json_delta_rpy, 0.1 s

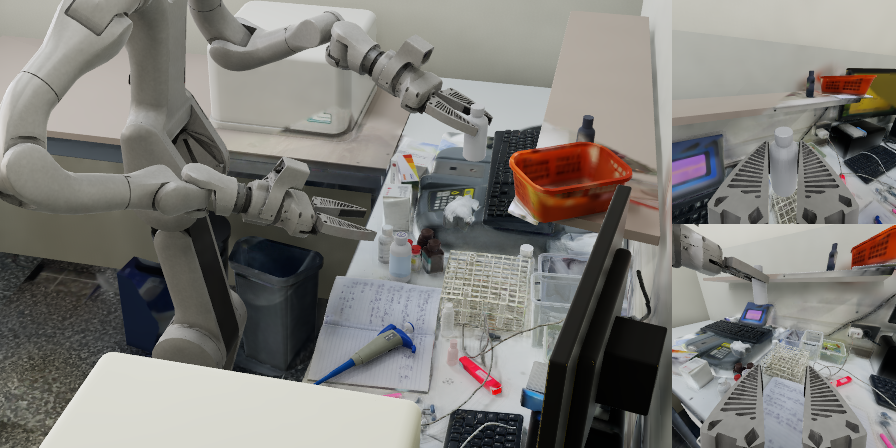R 185 -84 223, 84 41 -35, 44 -90 0, 73. L 374 100 372, 89 -37 -27, -38 -93 0, 49. Base. Camera 523 -1713 1256, -20 83 -53, 97 23 0

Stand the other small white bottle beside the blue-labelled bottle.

{"right": {"grip": 0.62}, "left": {"position": {"x": -9.2, "y": -0.7, "z": -11.1}, "rotation": {"roll": 0.2, "pitch": 0.0, "yaw": -0.1}, "grip": 0.36}}
